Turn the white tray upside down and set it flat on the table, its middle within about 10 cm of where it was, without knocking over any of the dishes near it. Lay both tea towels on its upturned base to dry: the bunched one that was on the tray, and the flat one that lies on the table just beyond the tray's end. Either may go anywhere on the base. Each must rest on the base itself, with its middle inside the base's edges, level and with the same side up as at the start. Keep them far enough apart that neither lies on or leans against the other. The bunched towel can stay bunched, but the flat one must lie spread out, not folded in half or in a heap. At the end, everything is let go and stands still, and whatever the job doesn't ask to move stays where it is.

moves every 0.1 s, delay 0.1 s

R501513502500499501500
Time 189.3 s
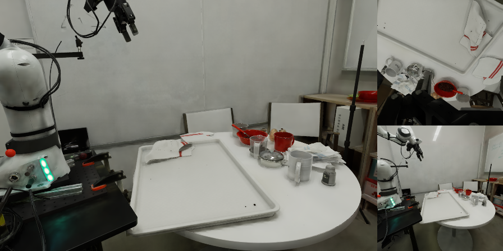C516 R448483477533594501446518583088e343433389

R503525504500499502500
R505539507500498503500
R505547509500498504500
R505551511500497505500
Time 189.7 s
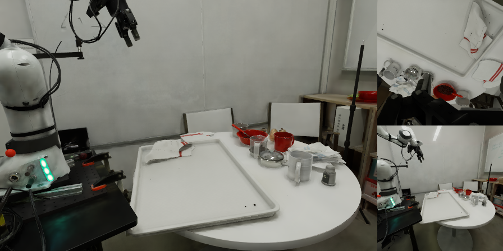C516 R449492478532595501446518582088e345432391

R502538510500497504500
R501537510501497504500
R501538511501497504500
R502544511501497505500
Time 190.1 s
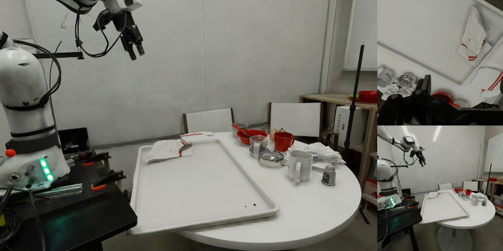C516 R451504480528596500444516581088e350429394

R501537509501497504500
R501538510501497505500
R502540511501497505500
R502544512501496505500
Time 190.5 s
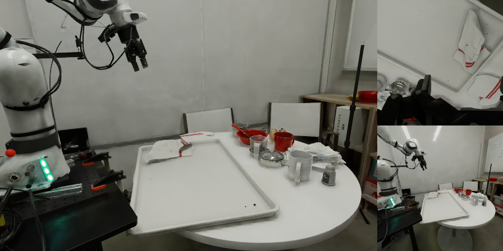C516 R452516482524597500442514580088e355427397

R502537510501496504500
R502539510501496504500
R502540510501496505500
R503544510501496505500
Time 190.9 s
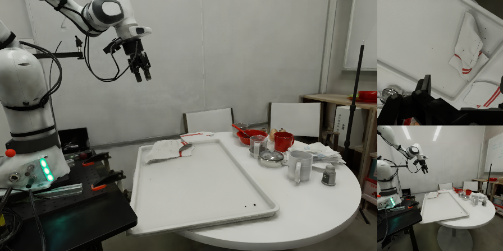C516 R453527484521598500440512579088e362424402

R503536509501496504500
R504538509501496505500
R505540509500496505500
R506545509500496505500
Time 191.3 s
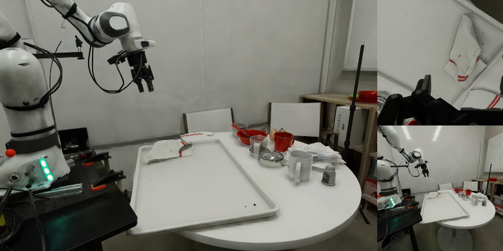C516 R453539486516599501438510577088e370422408

R506537506500497504500
R508539506500497504500
R509540506500497504500
R511544508500496504500
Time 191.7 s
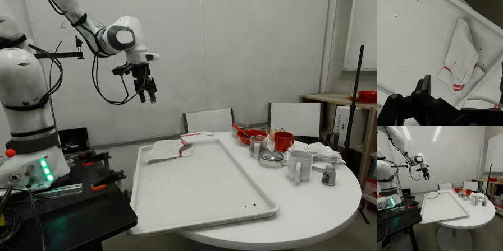C516 R454551488512599501436507577088e380422415

R510535507500496503500
R512537508499496503500
R513539508499496503500
R514544509499496503500
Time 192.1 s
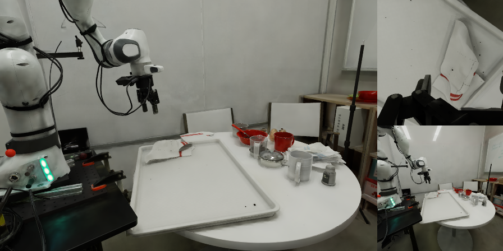C516 R454561490508600501435505576088e389423421

R512537508499496503500
R512538508500497503500
R513535508500497503500
R513533507500497502500
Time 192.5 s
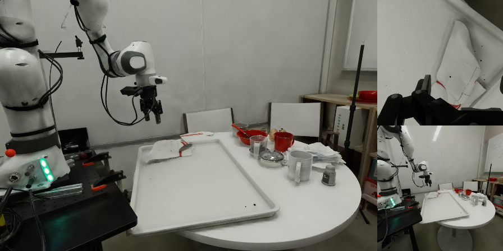C516 R456574492504600501433502574088e401427429

R512530506499497502500
R512526506499497502500
R510517505
R510513504
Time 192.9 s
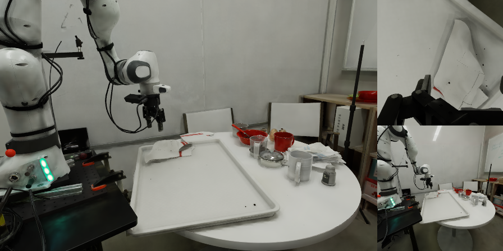C516 R457582493501600500432501573088e408430434

R509511503
R509510502
R508510502500498500500
R508510502
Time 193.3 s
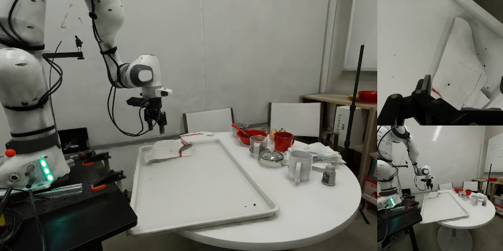C516 R457585494500600500431500573088e412433436

R508510502
R508509502
R507506501
R507504500
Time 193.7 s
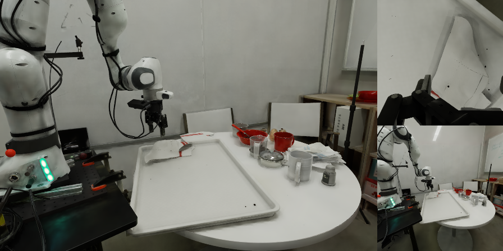C516 R458588495499600500431500573088e414434437

R506501500
R506500500
R506499500
R506499500
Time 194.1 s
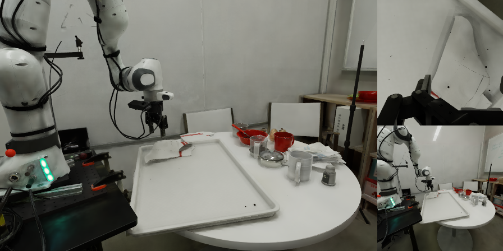C516 R458588495499600500431500572088e414434437

R505500500
R503500500
hold
hold
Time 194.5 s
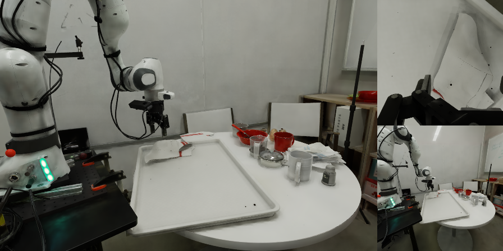C516 R460588494500600500431500572088e414435437

hold
hold
hold
hold
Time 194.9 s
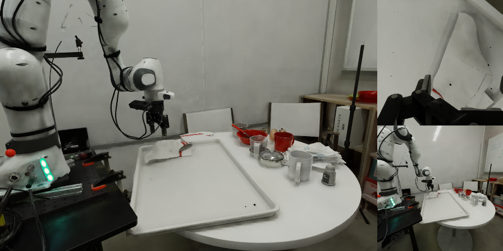C516 R459588495501600500430500572088e415435438

hold
R496508498
R491517496
R485530493500501501500
R479539490500503501500
R480535491500504501500
R483536493500504500500
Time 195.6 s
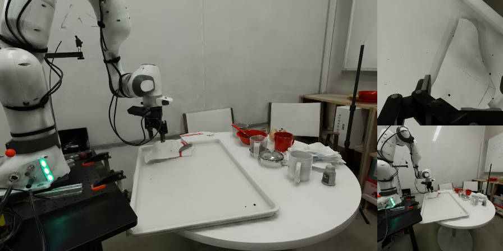C516 R456597493500600500430500571088e418439442

R487534495500503500500
R491527497500503500500
R494525498500503500500
R497522500500503500500
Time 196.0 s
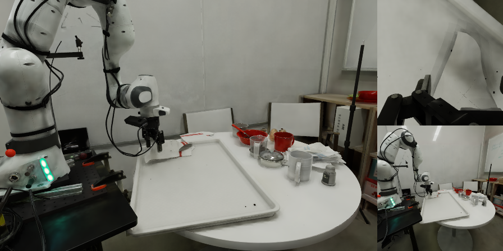C516 R452607491500600500430500571088e422444447

R499519501500503500500
R499517502
R499514502
R500512502
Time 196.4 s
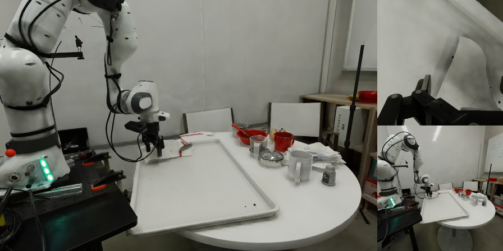C516 R452612491500600500430500572088e424448451

R499511502
R499511502
R499511502
R499508502
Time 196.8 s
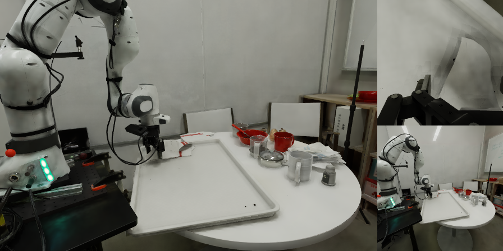C516 R453615491500600500430500572088e425450453

R499505502500503500460
R499503502500503500460
R499501501500503500460
R498500501500503500460
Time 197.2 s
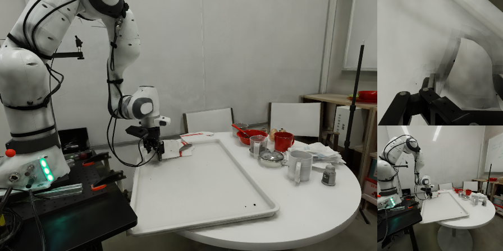C516 R453616491500600500430500572067e426452454

R498500501500503500460
R498500501500502500460
R498500499499501500460
R498500499499501500460
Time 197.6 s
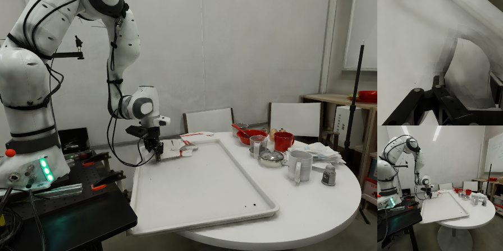C516 R453616492500600500432500573054e426452454

R498500498500500500460
R499500498
R499500498
R499500498
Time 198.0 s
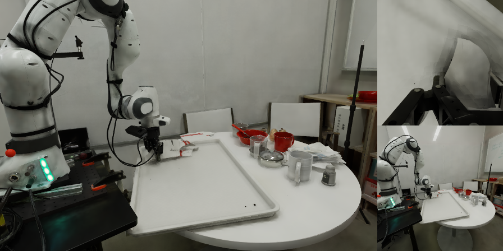C516 R452616492500600500432500573054e426452454

R499500498
R499500498
R499500498
R499500498
R499500498
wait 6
R501488502
R502476506
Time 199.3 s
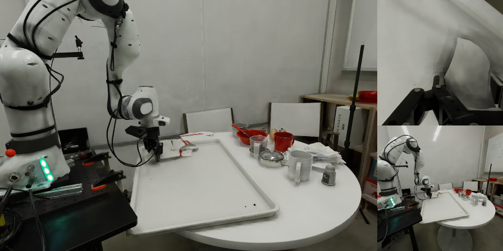C516 R452616492500600500432500573054e425451453

R504454512
R506434518
R508419522499500500460
R508410522499500500460
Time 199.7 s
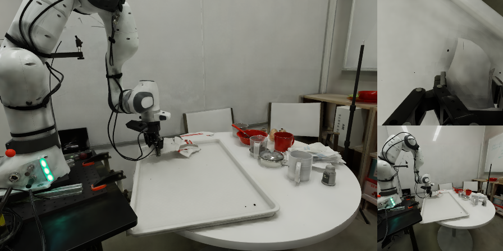C516 R454605496500600500432500573052e422445448

R504431515500500500460
R503432516
R503433518
R510430527501500500490
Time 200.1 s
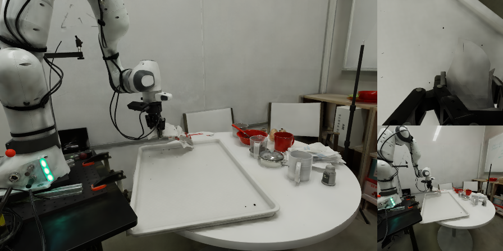C516 R457586500501600499432501574052e413435439

R518426536502500499490
R524437541503501498490
R526450542504501498490
R526463542504501499490
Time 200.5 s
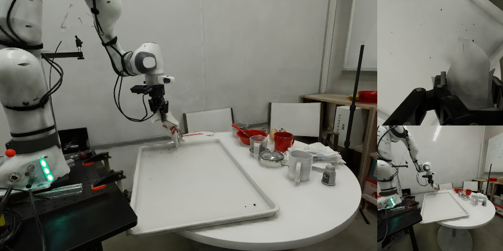C516 R464569508505600501433503574051e407430435

R518476534503501500490
R520483537503502500490
R524489541503502500490
R529491546504503499490
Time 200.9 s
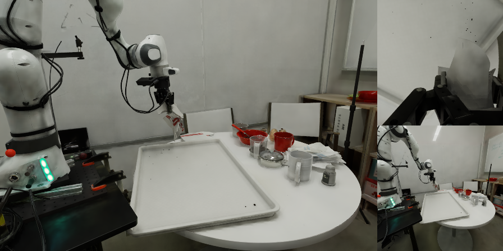C516 R470563515507600504434502575051e408431436

R524494540503503499490
R526495541502503498490
R529496542502503498490
R534494547503503497490
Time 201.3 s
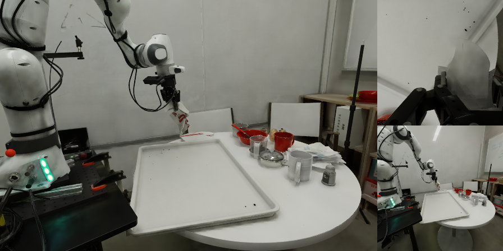C516 R478562523509599507435501576051e413435439

R527495540502503498490
R528495541502503497490
R530495542502503497490
R534494546503504496490
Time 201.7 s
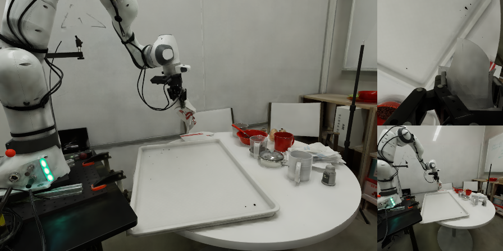C516 R486562532513599510436501577050e418439444

R527495540502503497490
R528496541502503497490
R530496543502504497490
R534495547503504496490
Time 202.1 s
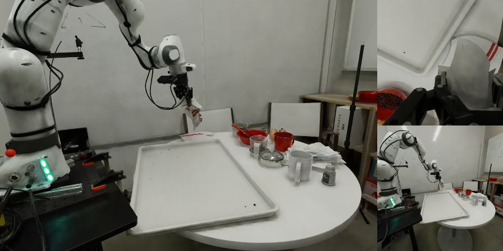C516 R495562540516598512438501578050e422445448

R527495540502503497490
R528496541502503497490
R530495543503504497490
R534494547503504496490
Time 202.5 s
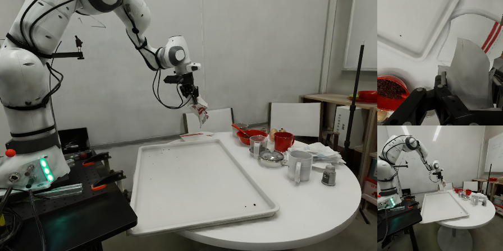C516 R503561548520597514439501579050e425451453

R527495540502503497490
R527496542502503497490
R529496544503504496490
R533495548504504495490
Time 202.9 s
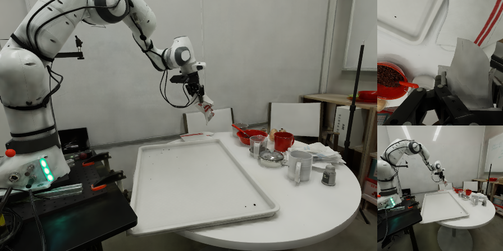C516 R510561556522596516441500581050e428458457

R526496541503503496490
R516511536501503498490
R507525532500503500490
R494533523499503502490
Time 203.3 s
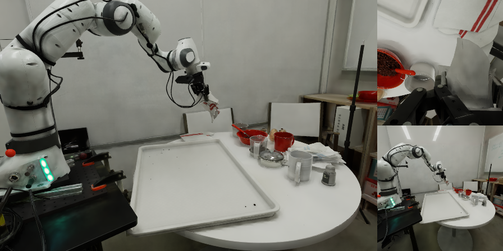C516 R518563564525595517442500582050e431467462

R484537515498502503490
R479532508498502503490
R473526503498502504490
R468523500498502504490
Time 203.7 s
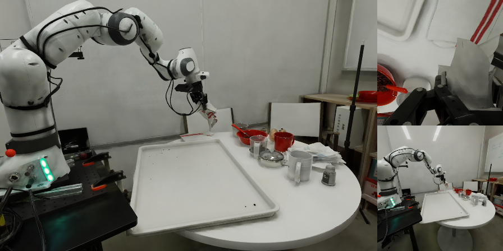C516 R513576564521597514443501582050e432473465

R463522496498502504490
R470514499499501503490
R467514497498501504490
R464515494498501504490
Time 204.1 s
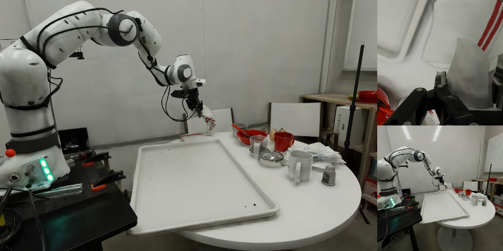C516 R506585562517598511443501582050e432474466

R459518492498502505490
R464512495499502504490
R463513495499502505490
R462515495498501505490
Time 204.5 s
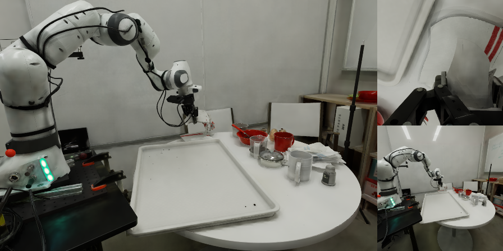C516 R498592558513599508443501582050e431473466

R459519494498501506490
R466513497499502504490
R466516498499502504490
R466519497499502505490
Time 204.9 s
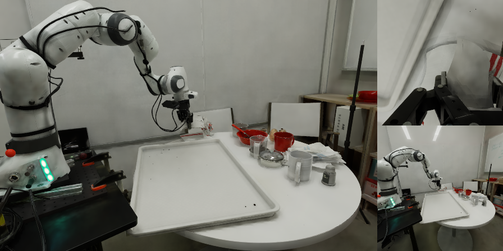C516 R489600555509599504443502582050e430473467

R466521497499502505490
R467523499499502505490
R470524500499502505490
R473524501500503505490
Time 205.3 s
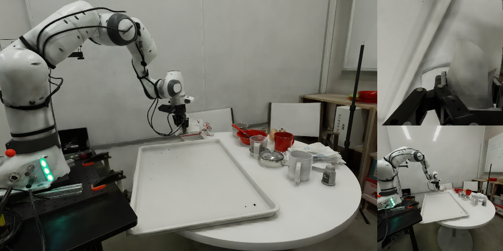C516 R482606552506600501442503581050e430474468

R477522503500503504490
R483515505501503504490
R485510508501503503490
R486507510502503503490
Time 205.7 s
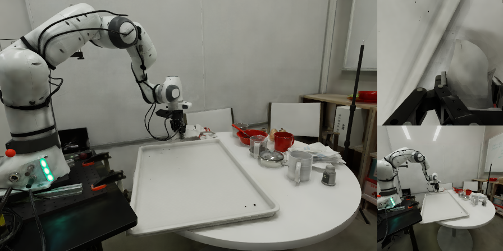C516 R479612549503600499442503582050e430476468

R485507510502502503490
R484509509501502503490
R483511509501502503490
R482512509501502504490
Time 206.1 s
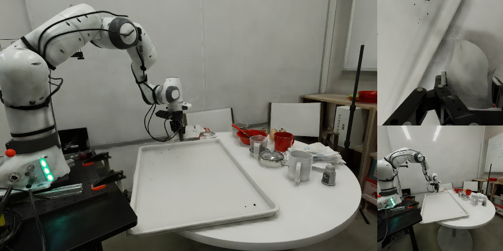C516 R478613549503600499442503582050e430476468

R482512509501502504490
R483510509501502503490
R483509510501502503490
R484508510501502503530
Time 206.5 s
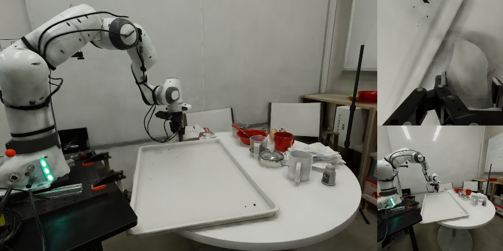C516 R478614549503600499442503582050e430477469

R484508510501503503531
R484508510501503503531
R488505509501502502523
R497499509502501501514
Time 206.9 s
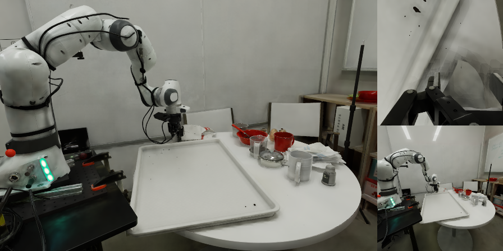C516 R474617549500600498443502582070e430478469

R504494507502501500506
R507493504
R506495501
R503498499
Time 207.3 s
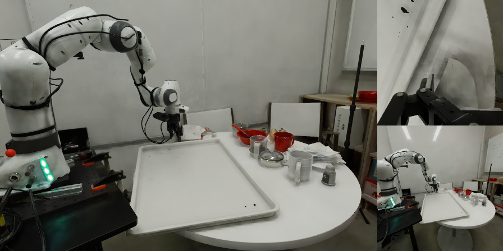C516 R473616552500600500444500583080e429478470

R502499497
R500499497
R499499498
R499499499
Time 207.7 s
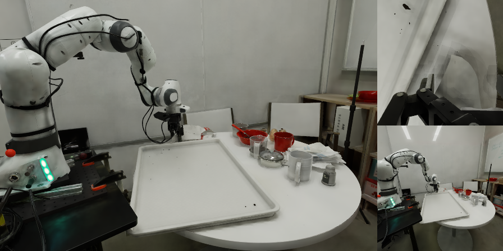C516 R474616551500600500445500583080e429478470

R498499499
R498499499
R498499499
R498499499
R499500498
R499500498
R499500498
R499499498
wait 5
R500489499
R500479499
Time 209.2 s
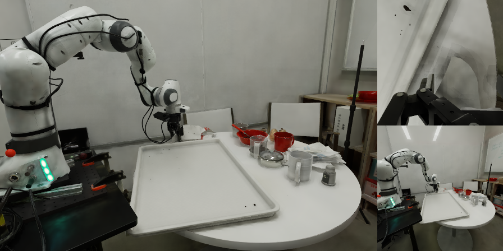C516 R474616551500600500444500583080e429478470

R500461499
R499446499
R500439493498504500494
R501437487497507500494
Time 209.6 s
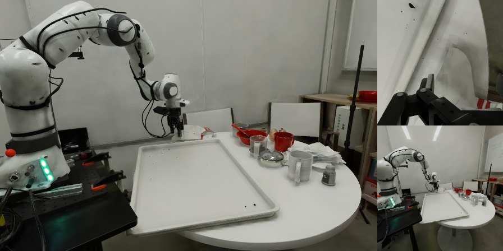C516 R475603552501600500444500583080e428470467

R504456479495514499483
R507474473494519498488
R509494470493522498478
R510506472493522498487
